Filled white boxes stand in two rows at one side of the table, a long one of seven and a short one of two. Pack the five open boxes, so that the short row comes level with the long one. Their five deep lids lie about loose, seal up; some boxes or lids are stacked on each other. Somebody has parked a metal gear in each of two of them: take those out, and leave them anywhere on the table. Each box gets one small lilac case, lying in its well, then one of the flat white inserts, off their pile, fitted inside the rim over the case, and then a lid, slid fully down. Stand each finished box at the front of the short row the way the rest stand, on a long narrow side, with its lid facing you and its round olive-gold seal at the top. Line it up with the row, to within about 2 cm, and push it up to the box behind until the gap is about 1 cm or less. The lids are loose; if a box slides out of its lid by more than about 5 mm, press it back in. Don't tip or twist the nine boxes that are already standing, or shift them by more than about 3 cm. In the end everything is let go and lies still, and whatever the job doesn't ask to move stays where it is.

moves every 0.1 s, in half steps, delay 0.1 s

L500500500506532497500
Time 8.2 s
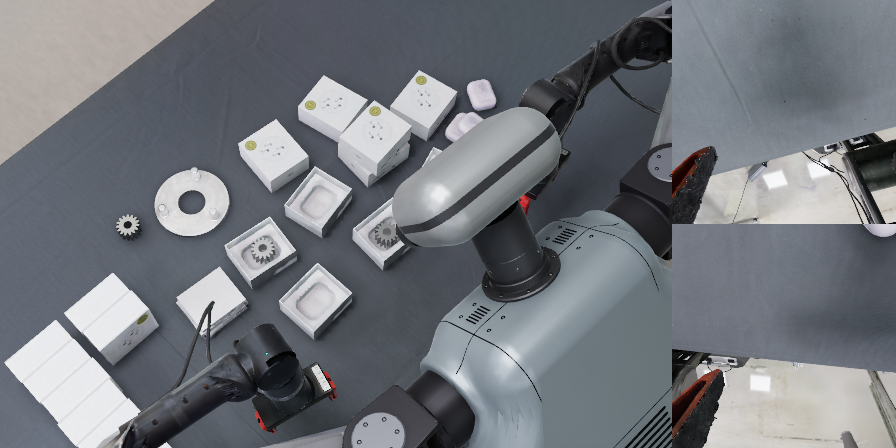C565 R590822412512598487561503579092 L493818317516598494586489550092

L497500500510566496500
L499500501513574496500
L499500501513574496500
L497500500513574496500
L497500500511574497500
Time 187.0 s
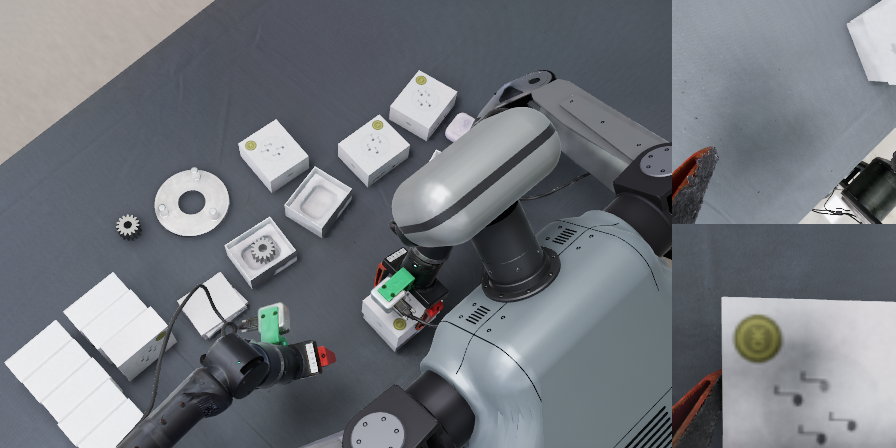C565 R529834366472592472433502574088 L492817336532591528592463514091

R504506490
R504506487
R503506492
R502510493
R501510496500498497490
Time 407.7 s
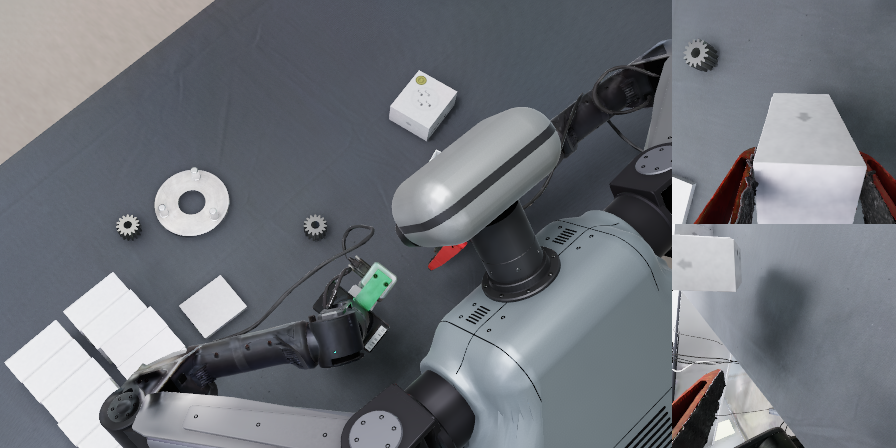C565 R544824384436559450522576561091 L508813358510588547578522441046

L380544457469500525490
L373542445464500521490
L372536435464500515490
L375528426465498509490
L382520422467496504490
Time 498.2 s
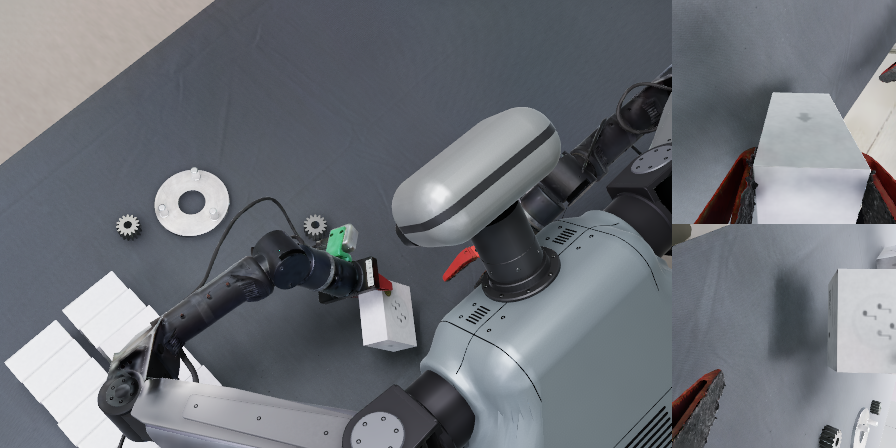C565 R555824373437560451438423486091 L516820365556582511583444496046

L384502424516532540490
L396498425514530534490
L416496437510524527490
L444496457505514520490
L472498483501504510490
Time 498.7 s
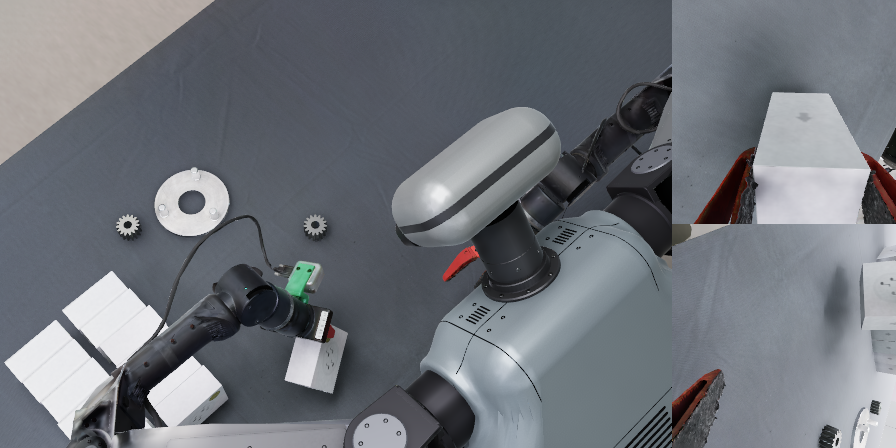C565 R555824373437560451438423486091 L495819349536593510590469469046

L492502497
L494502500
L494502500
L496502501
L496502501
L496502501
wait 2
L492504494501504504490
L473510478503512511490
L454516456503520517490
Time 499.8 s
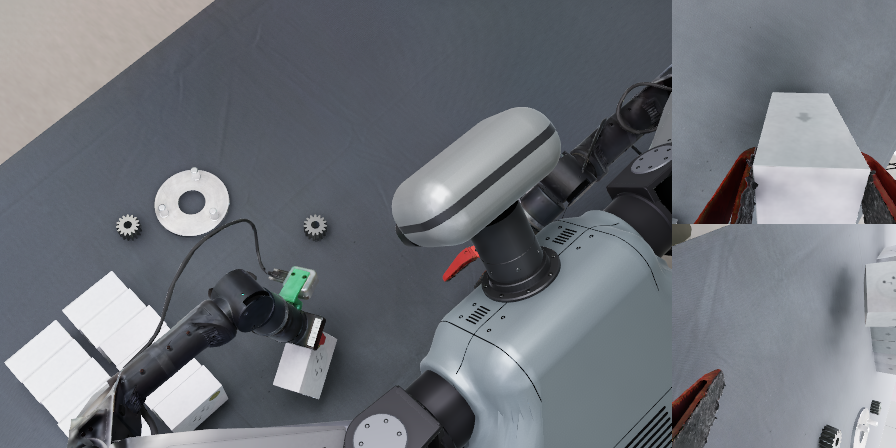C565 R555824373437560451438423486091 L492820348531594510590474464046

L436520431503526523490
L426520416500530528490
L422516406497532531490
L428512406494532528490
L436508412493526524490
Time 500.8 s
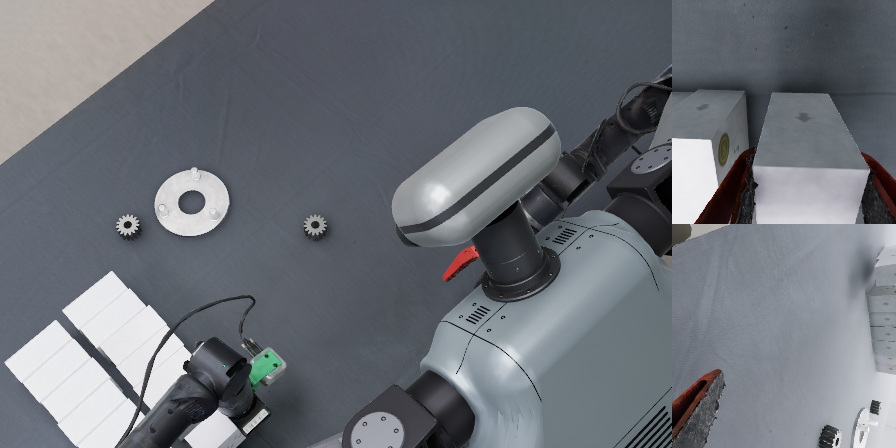C565 R555824373437560451438423486091 L467824320501600500571500430046

hold
L503502497
L503502497
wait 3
L496510501
L490518504499500501490
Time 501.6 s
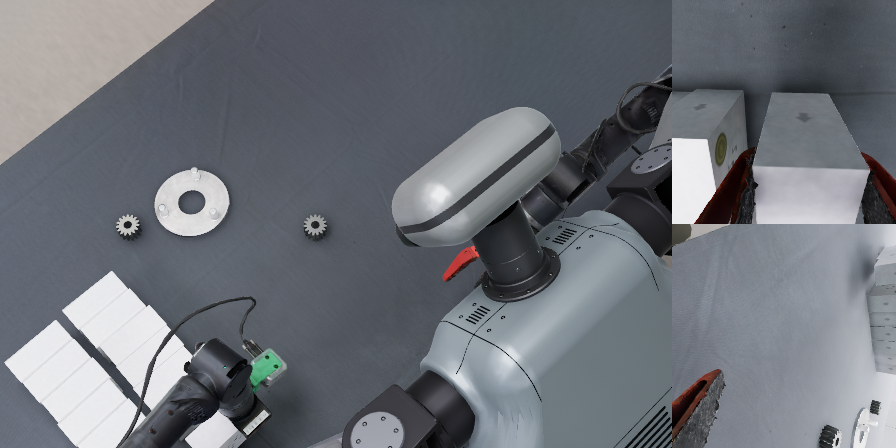C565 R555824373437560451438423486091 L468825319501600501571500430046

L487524504
L486526508497500503490
L493520507
L498512507
L499508501
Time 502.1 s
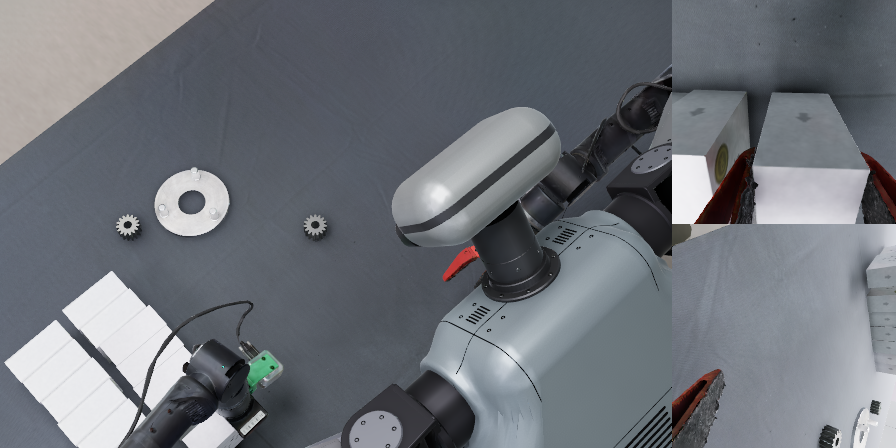C565 R555824373437560451438423486091 L466829320500600499572500430046

L496508501
L497506503500500500514
L497504503500500500508
L500502503500500500506
hold
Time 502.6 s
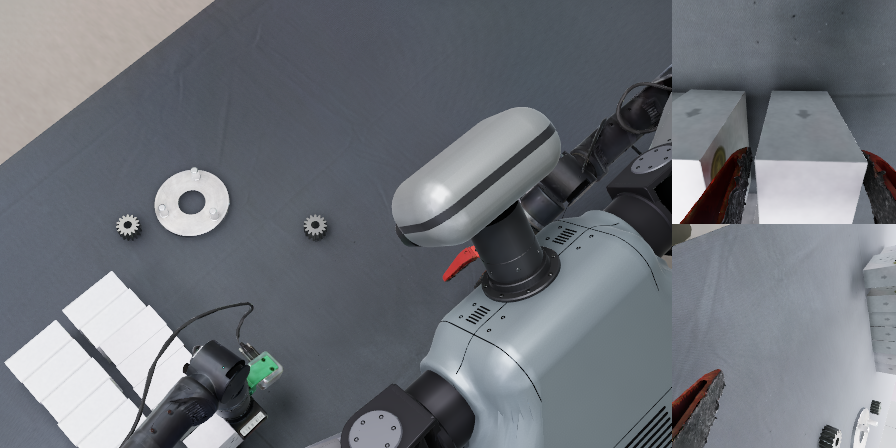C565 R555824373437560451438423486091 L465830320499600499572500430054

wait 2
L499490501
L499478501
L500468500
L501468499
L500468497
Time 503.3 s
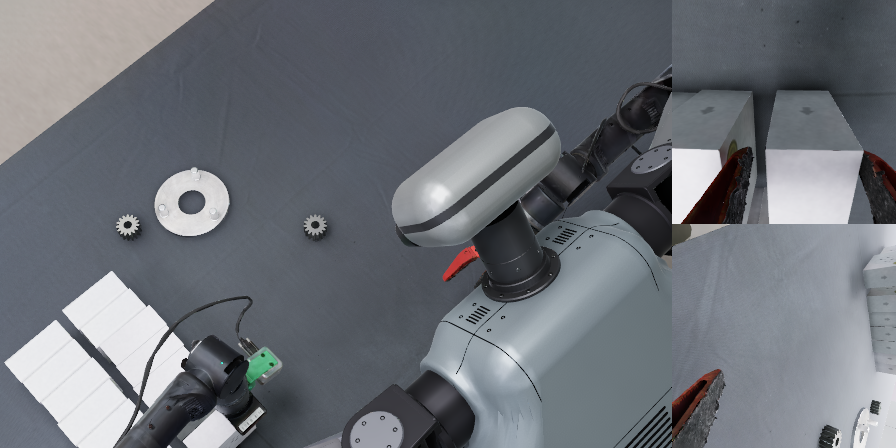C565 R555824373437560451438423486091 L465826321500600499571500430054

L500468497
L500470494
L500472494
L497482483504498504500
L495492474510500510500
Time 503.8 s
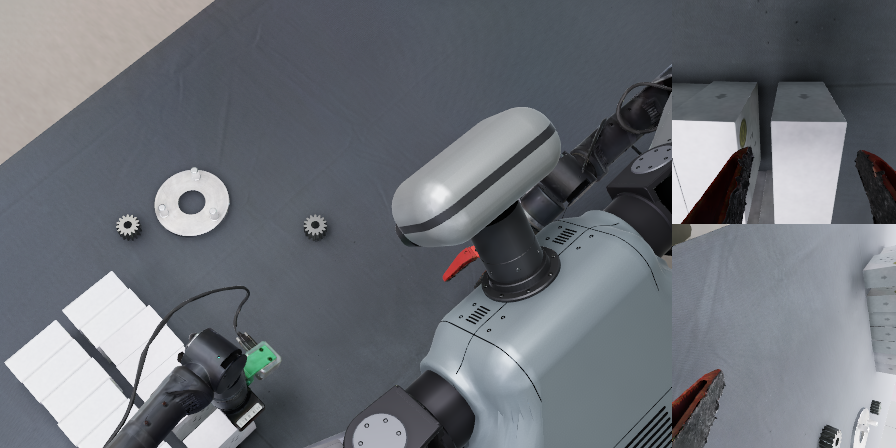C565 R555824373437560451438423486091 L465819320498600500571501429054

L493498465511498511500
L495498463513498510500
L498498472510498507500
L496498470507500507500
L496498470510500510500
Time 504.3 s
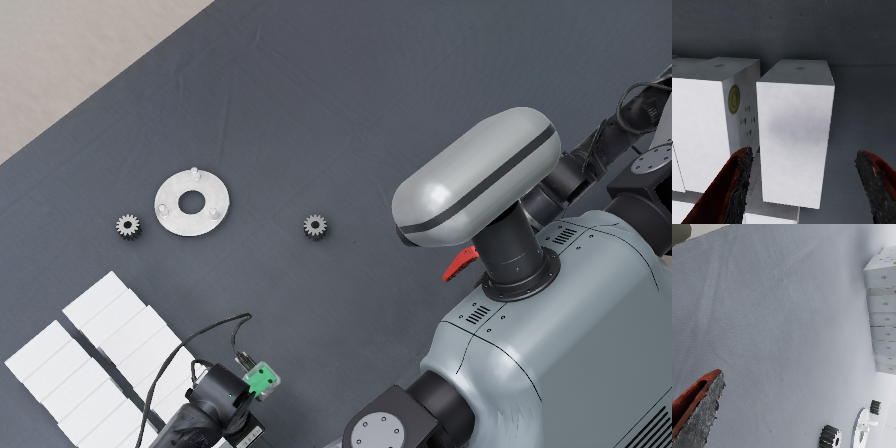C565 R555824373437560451438423486091 L463819314490599510570515430054

L496496465511500511500
L496496462511498511500
L496496473508498506500
L507502476503498503460
L514506478501500501460
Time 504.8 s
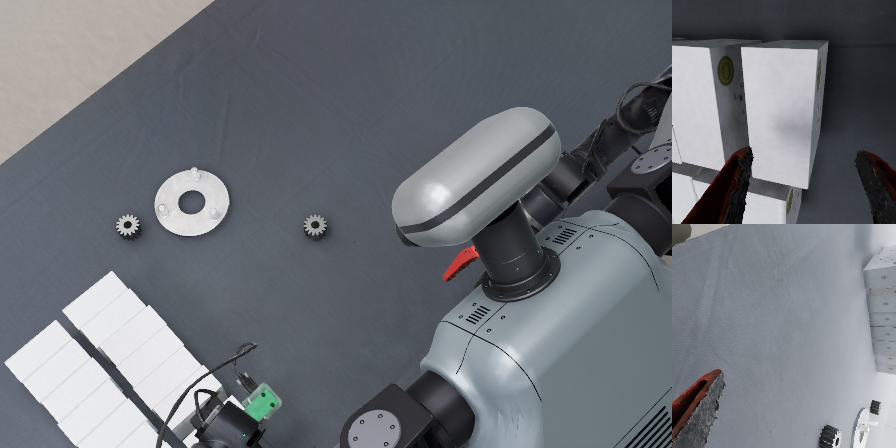C565 R555824373437560451438423486091 L462819308482597518569526432040

L524508476499500499461
L522506476500498500480
L517504483
L509514489
L504522496
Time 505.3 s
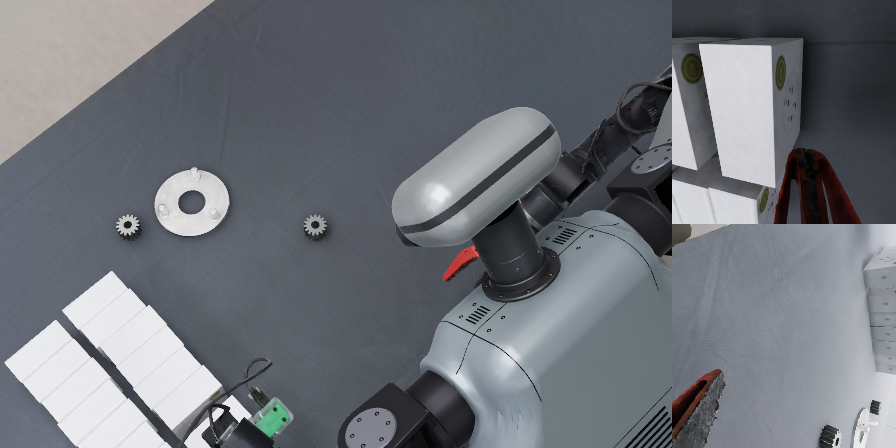C565 R555824373437560451438423486091 L467822304482597519569526432000

L504528496
L503526500
L501528501
L499530504
L497530506
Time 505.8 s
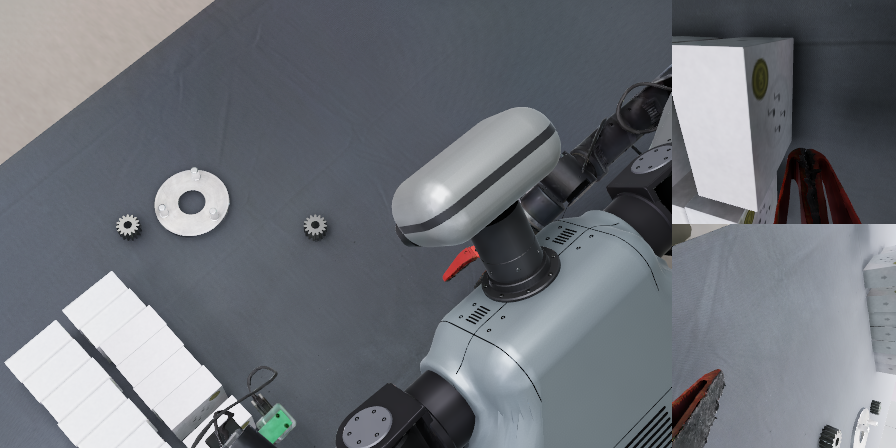C565 R555824373437560451438423486091 L467828303482597518569526432000

L497530506
L497530506
L499530504
L499528504
L498528507
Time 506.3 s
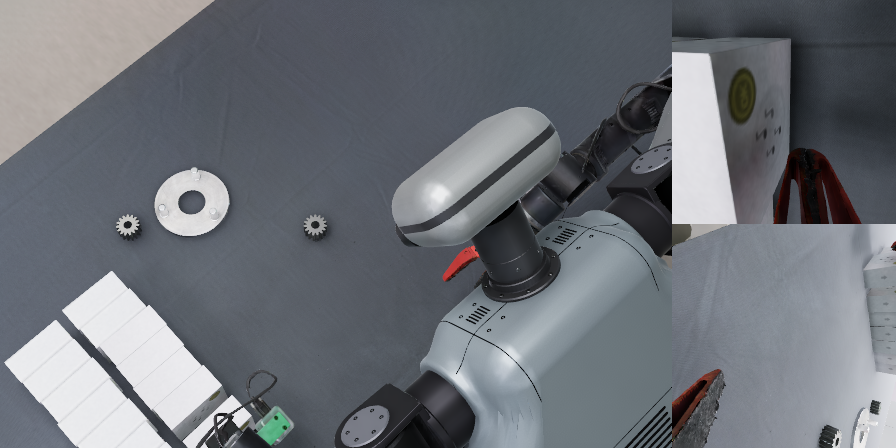C565 R555824373437560451438423486091 L466835304482597518569526432000

L496528507
L496530510
L496530507
L497520506
L491510511
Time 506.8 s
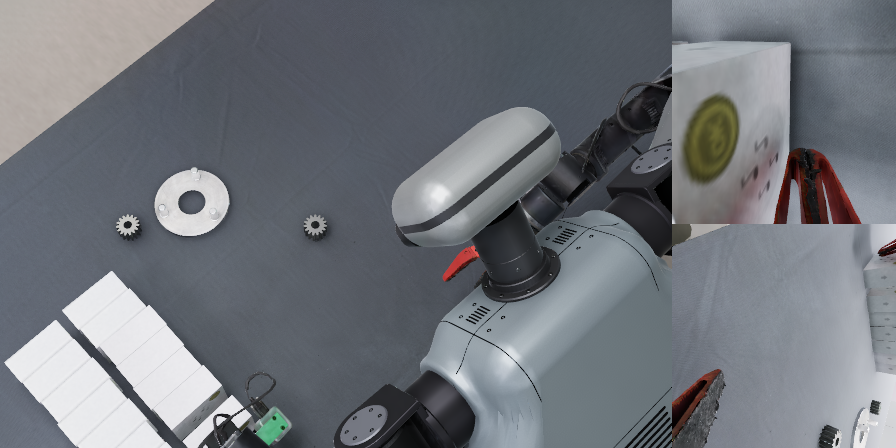C565 R555824373437560451438423486091 L465842306482597518569526432000

L484502518
L480500522
L480500525
L478500524
L480500525
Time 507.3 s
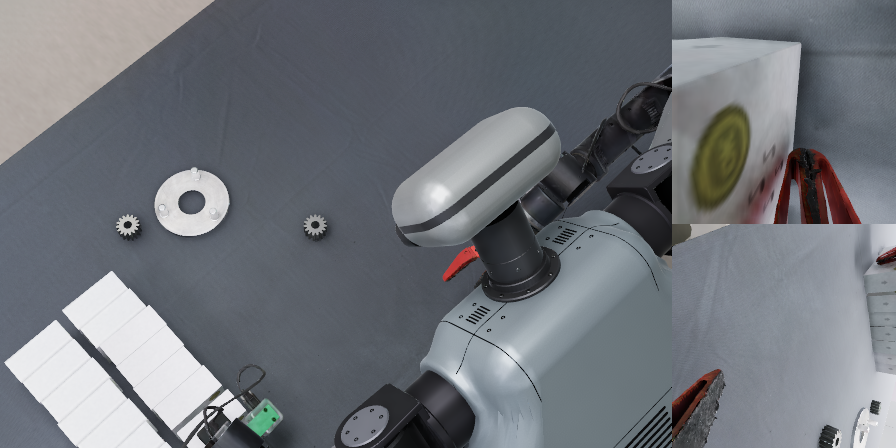C565 R555824373437560451438423486091 L460842310482597518569526433000

L487500515
L493498510
L493496507
L493496510
L501492501
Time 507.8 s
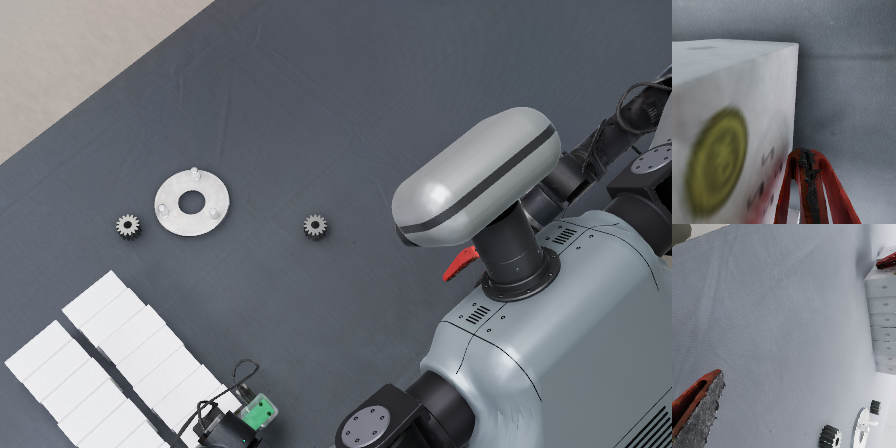C565 R555824373437560451438423486091 L459843311483597517570524433000

L510486493
L514484486
L510488485
L504482487
L502474493
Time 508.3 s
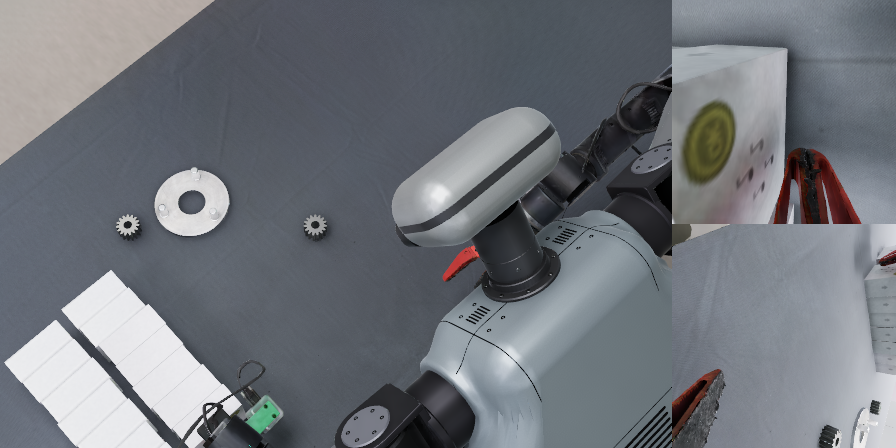C565 R555824373437560451438423486091 L462840310483597519569526432000

L500468494
L502466493
L502466493
L502466493
L502468493
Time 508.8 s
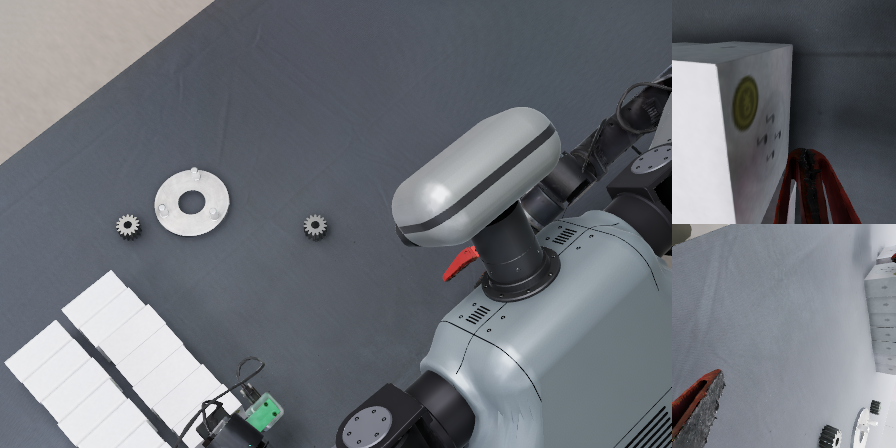C565 R555824373437560451438423486091 L462833309482597519569526433000

L503478494
L500478497
L499474499
L499468499
L499466496
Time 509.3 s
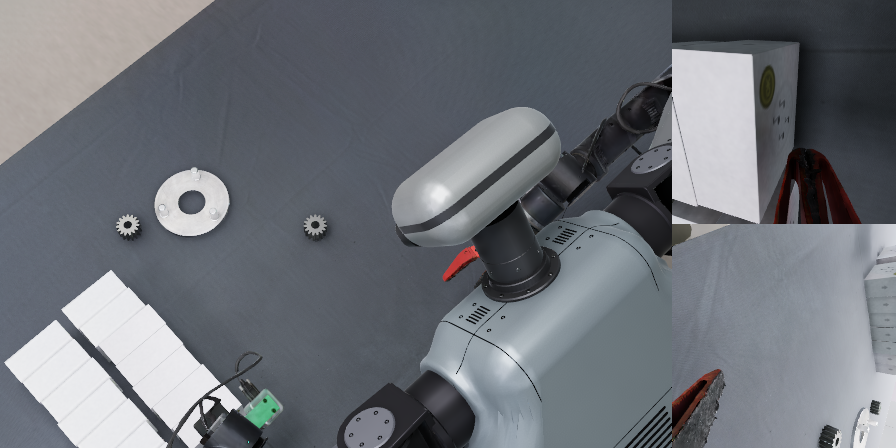C565 R555824373437560451438423486091 L462827309482597519569526433000

L499466499
L497468497
L499468499
L499476496
L494480503500500500540
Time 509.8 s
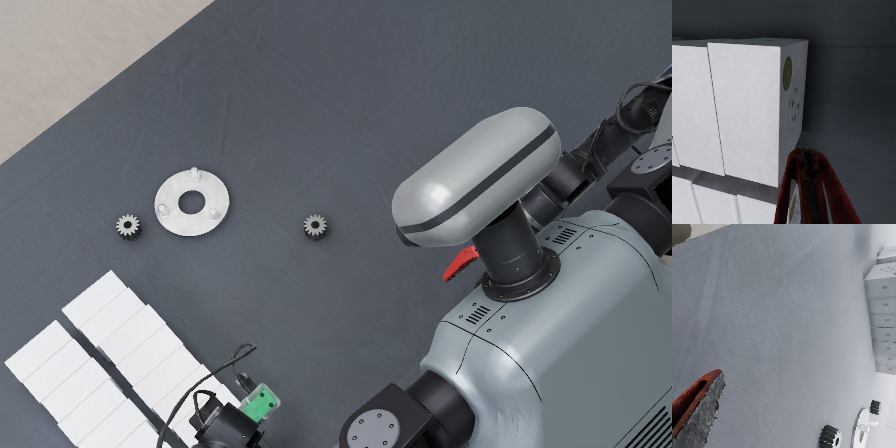C565 R555824373437560451438423486091 L461819310482597519569526433000

L489480508497500500540
L483478514499500501540
L483478517500500500540
L484480515500500500540
L484482513500500500533
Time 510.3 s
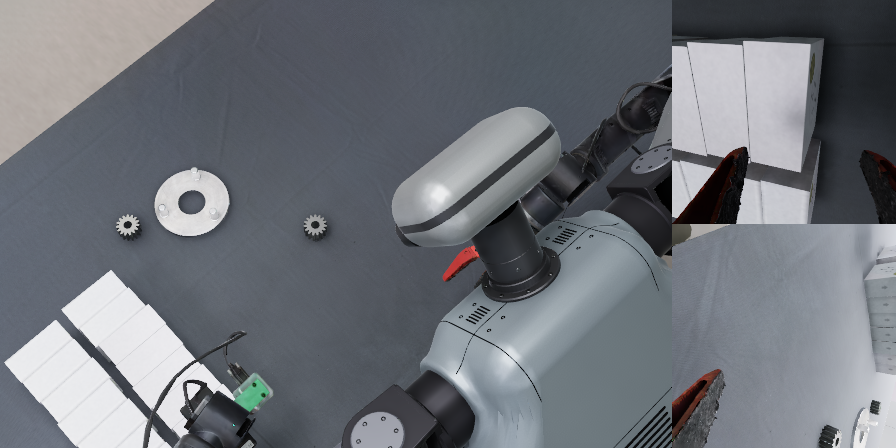C565 R555824373437560451438423486091 L458814312482597519569526432075

L491490508499500499517
L496496501500500500506
hold
hold
hold
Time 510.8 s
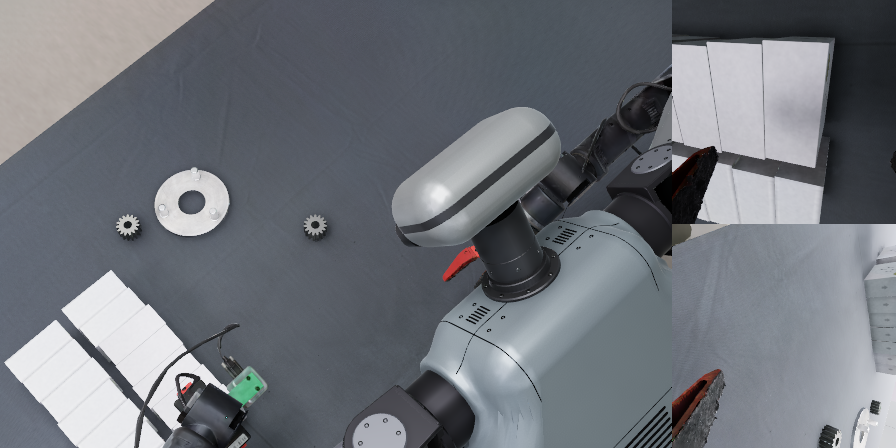C565 R555824373437560451438423486091 L457813313483597519569526432091

L494492491499500501500
L488476467494500503500
L481454440493498504500
L483440416496494504500
L494438405497492503500
L510444407500492500500
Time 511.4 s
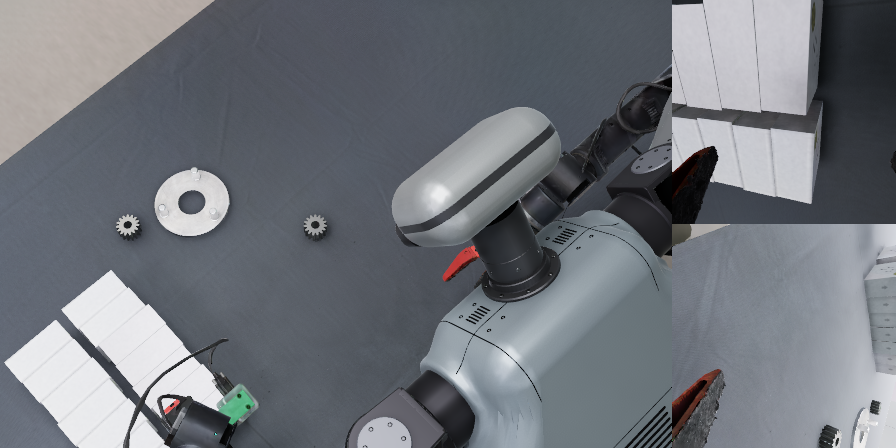C565 R555824373437560451438423486091 L454802300480597516567525430091

L522456422504494496500
L528470442507494496500
L520482463506496497500
L513494482
L506498494
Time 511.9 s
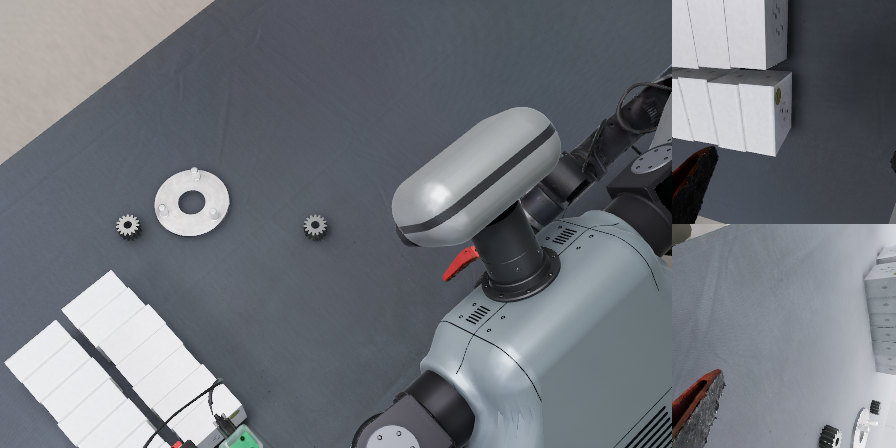C565 R555824373437560451438423486091 L458796289482597519569526432091

L504500499
hold
hold
hold
hold
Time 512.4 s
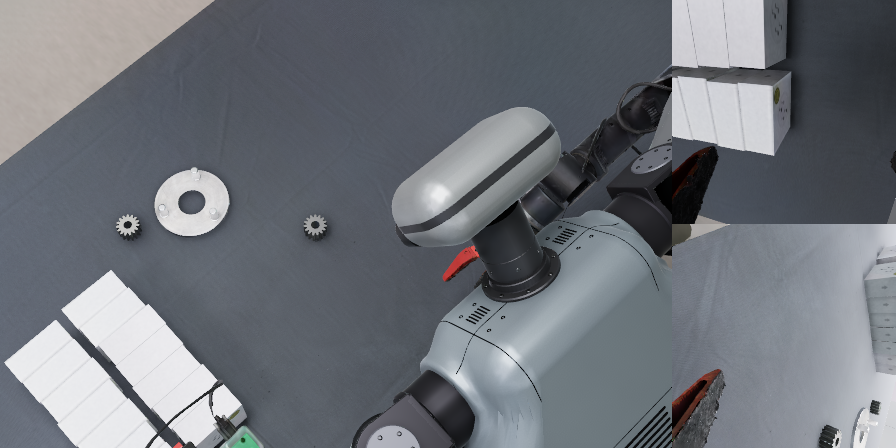C565 R555824373437560451438423486091 L459796289482597519569526432091

hold
hold
hold
hold
hold
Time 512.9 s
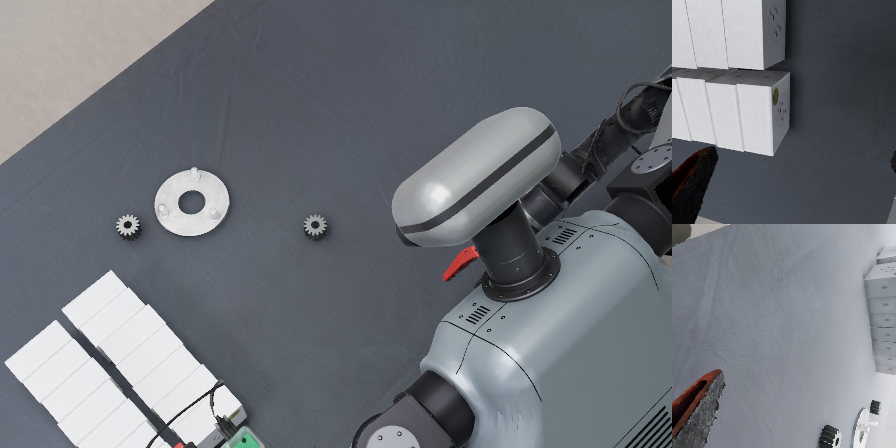C565 R555824373437560451438423486091 L459796289482597519569526432091

hold
hold
hold
hold
hold
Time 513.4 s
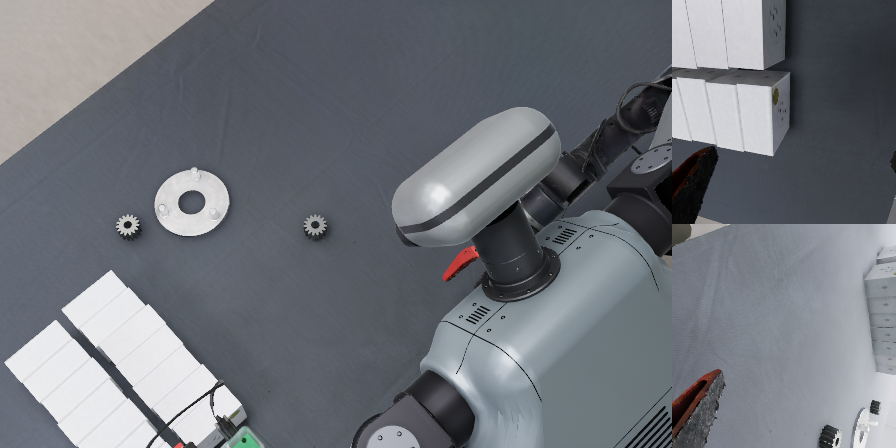C565 R555824373437560451438423486091 L459796289482597519569526432091

done
